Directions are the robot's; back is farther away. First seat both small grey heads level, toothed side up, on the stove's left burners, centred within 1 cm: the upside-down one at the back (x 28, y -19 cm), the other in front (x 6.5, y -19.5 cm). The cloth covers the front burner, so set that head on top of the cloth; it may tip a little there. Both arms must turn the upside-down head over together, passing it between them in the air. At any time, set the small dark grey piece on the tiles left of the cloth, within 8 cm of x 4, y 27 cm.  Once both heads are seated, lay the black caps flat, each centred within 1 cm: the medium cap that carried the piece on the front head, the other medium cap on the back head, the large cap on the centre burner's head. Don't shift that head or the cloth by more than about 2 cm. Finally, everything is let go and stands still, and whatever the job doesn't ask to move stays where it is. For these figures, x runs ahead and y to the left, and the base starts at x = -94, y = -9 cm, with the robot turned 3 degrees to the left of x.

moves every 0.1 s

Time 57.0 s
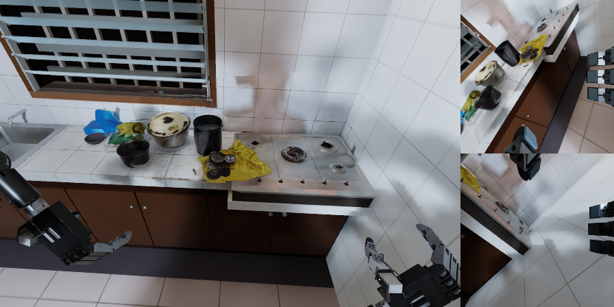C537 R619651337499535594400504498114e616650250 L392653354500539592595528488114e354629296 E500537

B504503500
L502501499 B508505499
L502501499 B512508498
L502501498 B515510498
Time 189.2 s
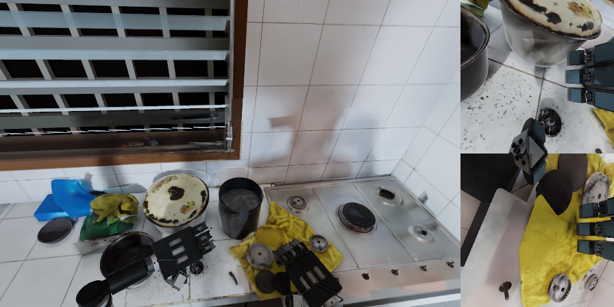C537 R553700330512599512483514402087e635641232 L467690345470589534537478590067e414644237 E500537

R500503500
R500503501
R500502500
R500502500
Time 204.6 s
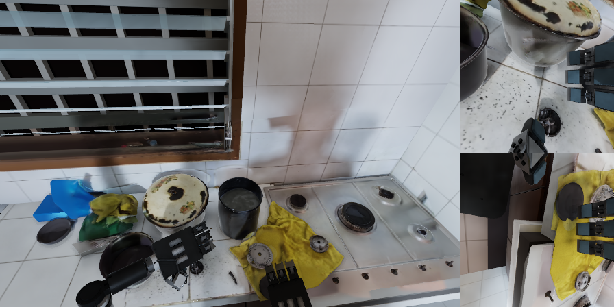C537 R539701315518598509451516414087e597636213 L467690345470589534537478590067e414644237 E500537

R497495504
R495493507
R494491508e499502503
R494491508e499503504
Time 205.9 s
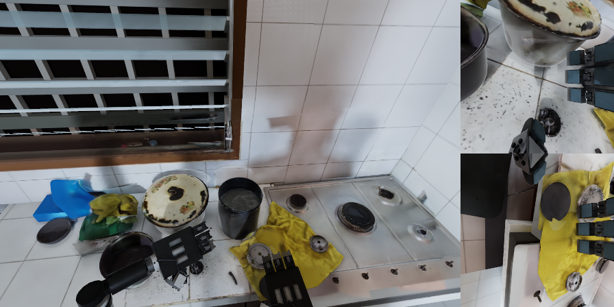C537 R537698321518598508452516414087e596637216 L467690345470589534537478590067e414644237 E500537

R502502505500500501500
R502503505
R503503505
R502503505
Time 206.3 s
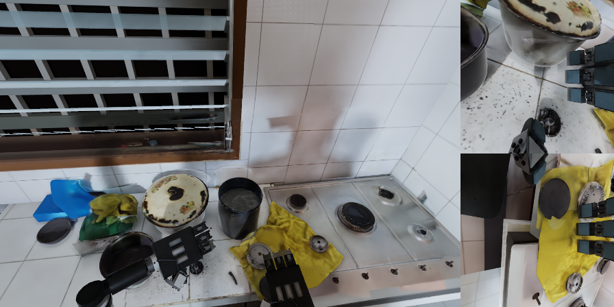C537 R538699323517598508452516414087e597638217 L467690345470589534537478590067e414644237 E500537

R502502504
R501502502
R501503502
R501503502
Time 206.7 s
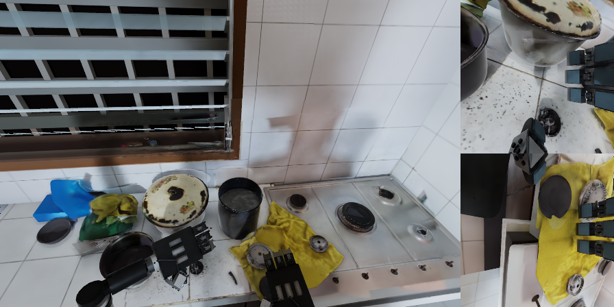C537 R539700324517598508452515414087e597639218 L467690345470589534537478590067e414644237 E500537

R501503501500500501500
R500503501
R500503501
R500502500
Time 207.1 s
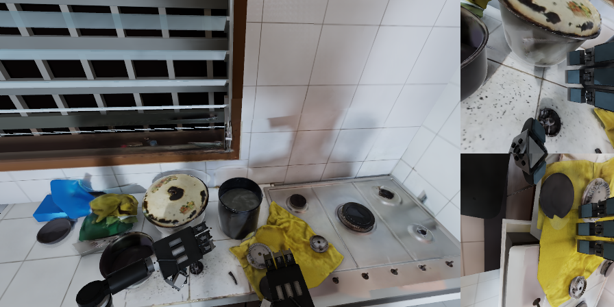C537 R539702324516598508452515414087e597639219 L467690345470589534537478590067e414644237 E500537

R501502500
R500503500
R500503501
R500502501
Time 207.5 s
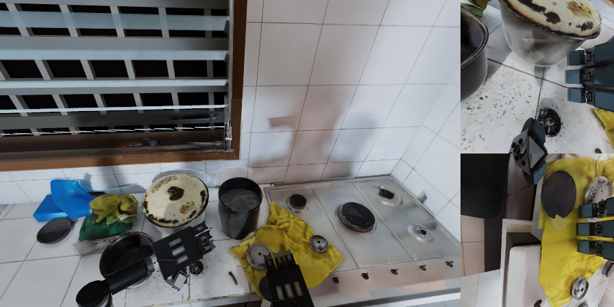C537 R539703325516598508451514414087e597640220 L467690345470589534537478590067e414644237 E500537

R500502500
R501502500
R500502500
R500502500
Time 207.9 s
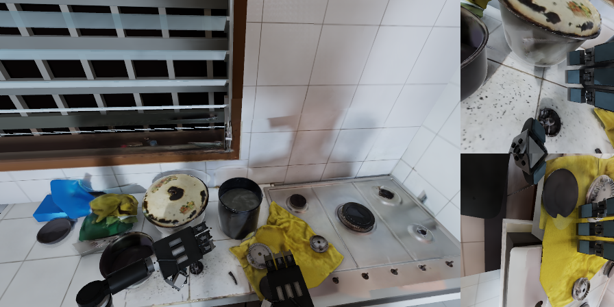C537 R539704325516598507451514414087e597640220 L467690345470589534537478590067e414644237 E500537

R500502500
R500502500
hold
hold
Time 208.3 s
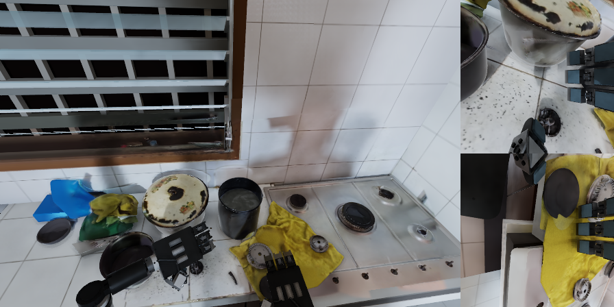C537 R539704325515599508451514414087e597640221 L467690345470589534537478590067e414644237 E500537

hold
hold
R500500500500500500495
R500500500500500500495
R500500500500500500495
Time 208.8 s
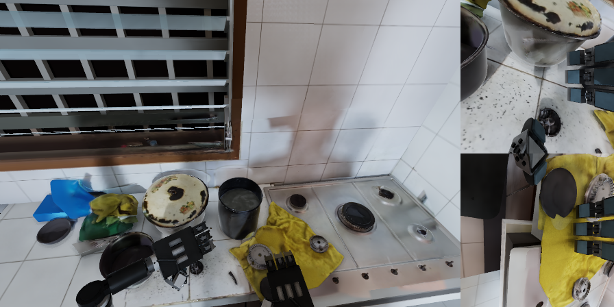C537 R539704325515599508451515414081e597640221 L467690345470589534537478590067e414644237 E500537

R500500500500500500495
R500500500500500500495
R500500500500500500495
hold
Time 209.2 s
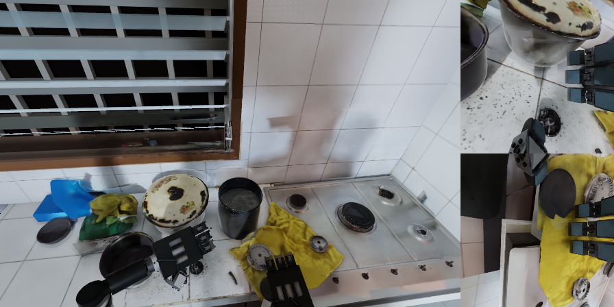C537 R539704325515599508451515414069e597640221 L467690345470589534537478590067e414644237 E500537

R500500500500500500496
hold
hold
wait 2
R500494500
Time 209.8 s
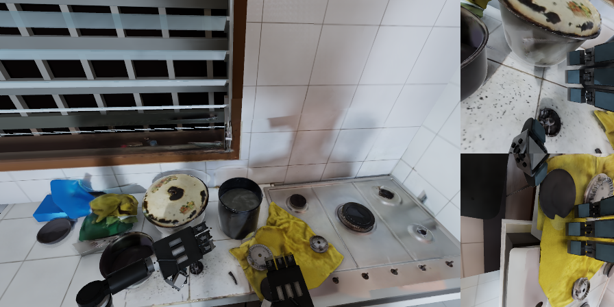C537 R539704325515598508451515414065e597640220 L467690345470589534537478590067e414644237 E500537

R500488500
R500487500
R500487499
R500487499
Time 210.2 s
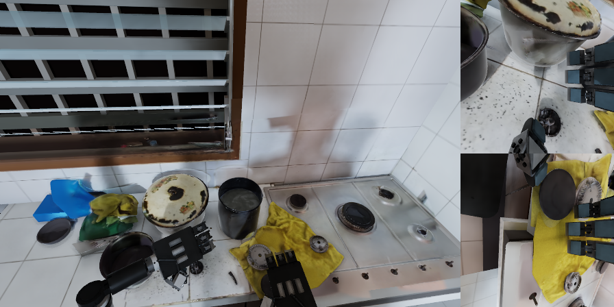C537 R539698325516598509452516414065e598639218 L467690345470589534537478590067e414644237 E500537

R500486500
R500488500
R500495499
hold
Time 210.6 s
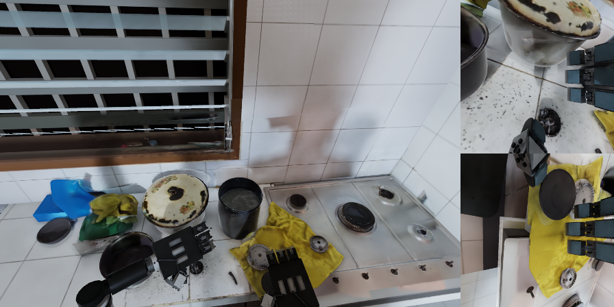C537 R539694325516598509452516414064e598638216 L467690345470589534537478590067e414644237 E500537

hold
hold
R502500504e504502503
R510500512501499501500e514507510
R520500522502498501500e527512518
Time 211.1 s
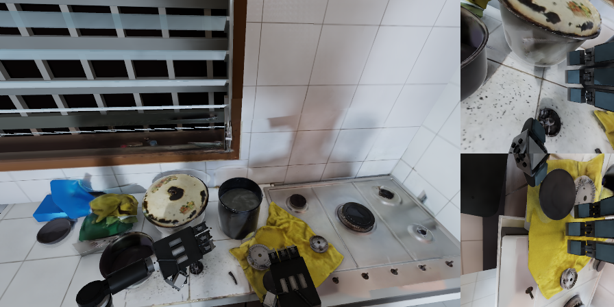C537 R542695328515599509452515413064e603639219 L467690345470589534537478590067e414644237 E500537

R528500531503497500500e537515527
R534499538502496501500e546514535
R540497542501496501500e553510540
R543494543501495500500e556505543
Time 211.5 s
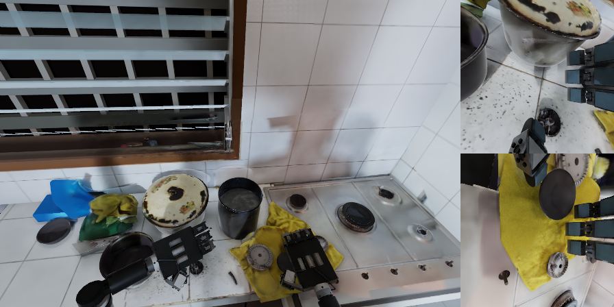C537 R558694344513598512457517411064e622644233 L467690345470589534537478590067e414644237 E500537

R544492541500495500500e556498543
R543491538499496499500e553491541
R541491533498496498500e548487536
R536491526497497499500e540485529
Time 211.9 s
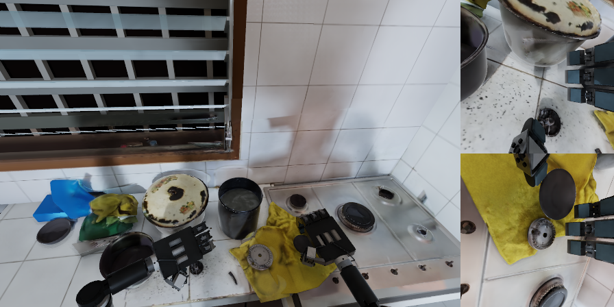C537 R575690359513599511462515409064e642641249 L467690345470589534537478590067e414644237 E500537

R529492518e530486520
R517495510499499499500e518491512
R506498504e506496504
hold
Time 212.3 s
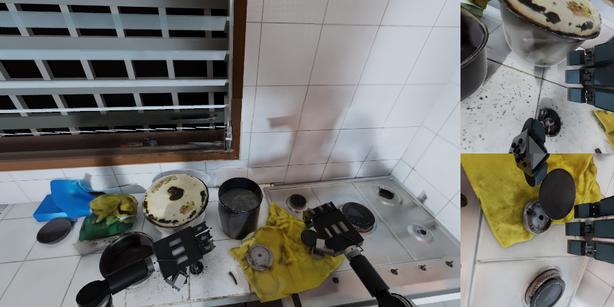C537 R581688363514599509464514408064e650638254 L467690345470589534537478590067e414644237 E500537

hold
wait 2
R506501500
R511502500
R513502501
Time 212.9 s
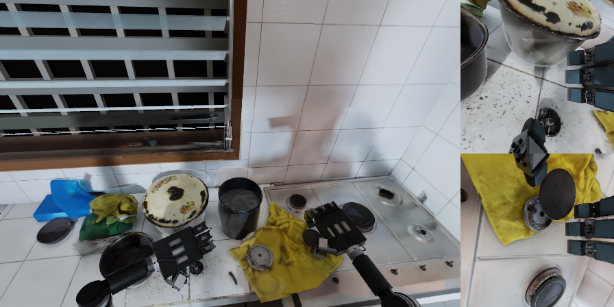C537 R583688363513599509464513408064e652637255 L467690345470589534537478590067e414644237 E500537

R512502501
R510501501
R509502501
R509503500
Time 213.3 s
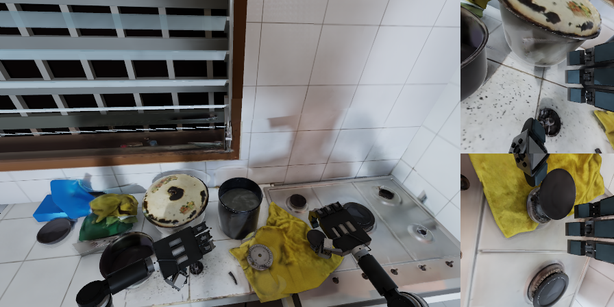C537 R588689364513599509464513408064e655635255 L467690345470589534537478590067e414644237 E500537

R508502500
R507502501
R506502501
R505502500
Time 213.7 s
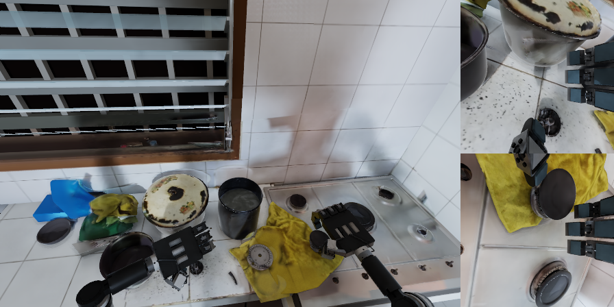C537 R591690364514599509464513408064e657633256 L467690345470589534537478590067e414644237 E500537

R503503500
R503504501501500499500
R503503500
R502503500
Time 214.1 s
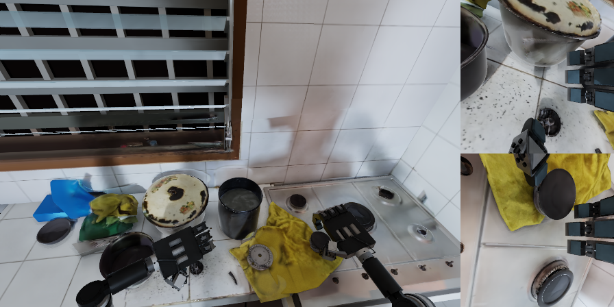C537 R592692363514598510464514408064e657633256 L467690345470589534537478590067e414644237 E500537

R500503500
R500503500
R500503500
R500502501
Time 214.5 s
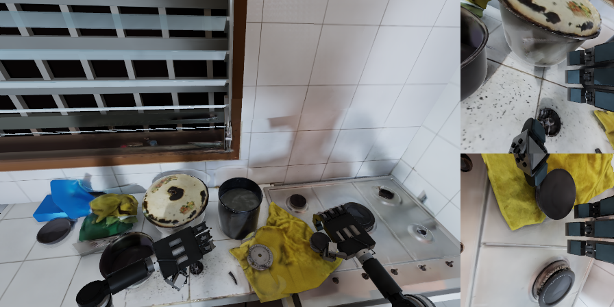C537 R592693363515598510464515408064e657633256 L467690345470589534537478590067e414644237 E500537

R500501501
R500502500
R500503500
R500502500
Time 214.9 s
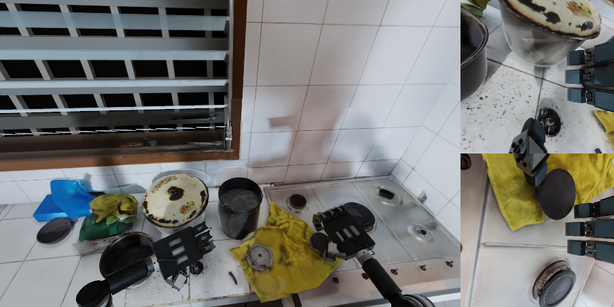C537 R593694364515598510464515408064e657633257 L467690345470589534537478590067e414644237 E500537

R500502500
R500502500
R500502500
R500502500
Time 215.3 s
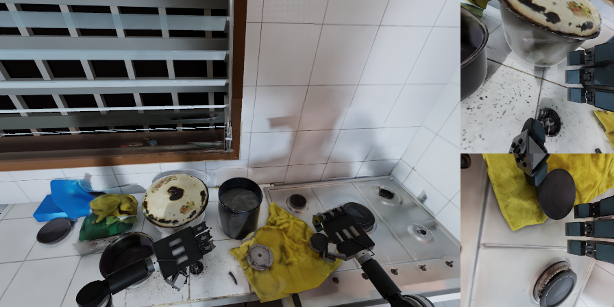C537 R593695363515598510464515408064e657633257 L467690345470589534537478590067e414644237 E500537

R500502500
hold
hold
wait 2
R500501500
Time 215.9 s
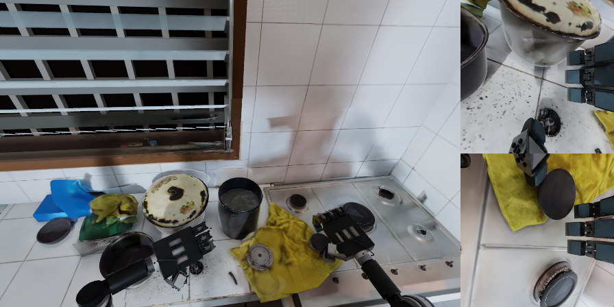C537 R593696364515598510464515408064e657634257 L467690345470589534537478590067e414644237 E500537

R499502500
R499503500
R500503500
hold
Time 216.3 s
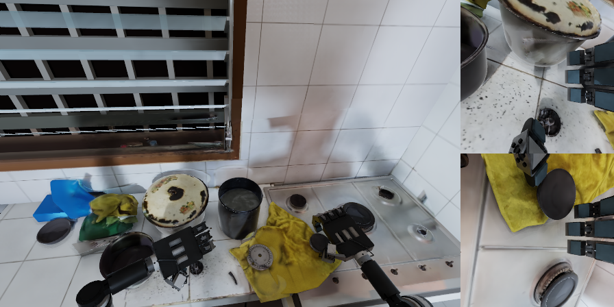C537 R592696364514598510464515408064e656634257 L467690345470589534537478590067e414644237 E500537

hold
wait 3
R500500500500500500525
R500500500500500500525
R500500500500500500506
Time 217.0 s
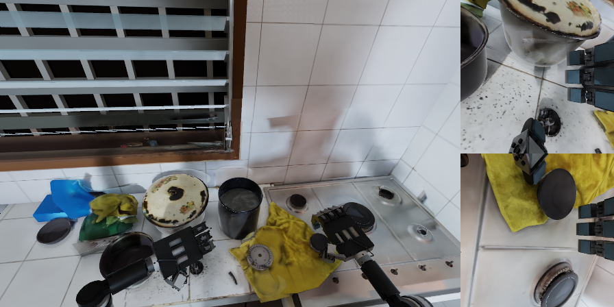C537 R592696364514598510464515408088e656634257 L467690345470589534537478590067e414644237 E500537

hold
hold
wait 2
R500494500
R500488500
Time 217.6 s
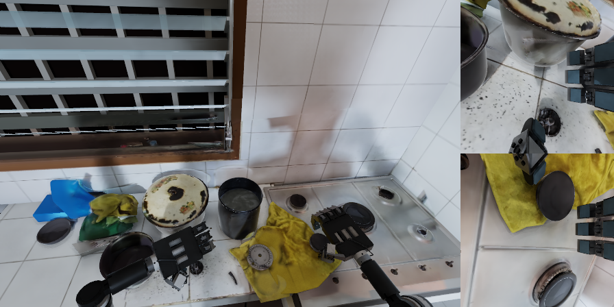C537 R592695364515598511464515408087e656634257 L467690345470589534537478590067e414644237 E500537

R500486501
R500486500
R500486500
R500491500
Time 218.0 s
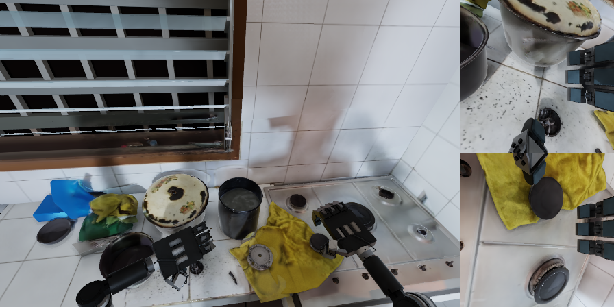C537 R591689364514598511464515408087e658633256 L467690345470589534537478590067e414644237 E500537

R500497500
hold
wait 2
R505496493e506495496
R514486476e520482485
